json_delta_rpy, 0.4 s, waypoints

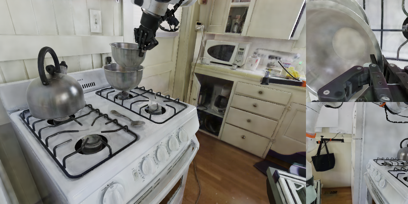R 717 -257 230, 36 -11 -93, -86 34 -38, 9. Camera 400 379 330, 33 -84 -42, -92 -38 4

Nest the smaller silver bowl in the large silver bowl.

{"arm": {"position": {"x": 56.4, "y": -35.4, "z": -31.6}, "rotation": {"roll": -0.1, "pitch": 1.4, "yaw": -2.2}, "grip": 0.00}}
